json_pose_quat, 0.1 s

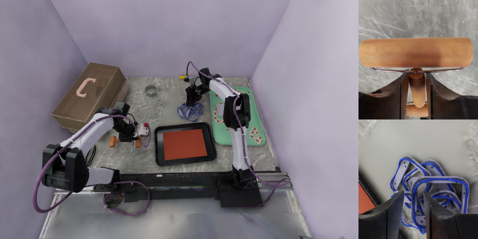R 466 -80 66, 9 68 -73, 73 -54 -41, 31. L 216 237 92, 0 -34 -94, -100 -3 1, 23. Camera -120 9 862, 50 -3 -86, -2 -100 2
{"right": {"position": [0.466, -0.080, 0.066], "rotation": [0.317, -0.858, -0.358, -0.184], "gripper": 0.031}, "left": {"position": [0.216, 0.237, 0.092], "rotation": [0.126, 0.709, -0.683, 0.122], "gripper": 0.023}}

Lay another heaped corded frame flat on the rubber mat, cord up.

{"right": {"position": [0.464, -0.080, 0.060], "rotation": [0.318, -0.860, -0.357, -0.180]}, "left": {"rotation": [0.125, 0.708, -0.684, 0.122], "gripper": 0.000}}
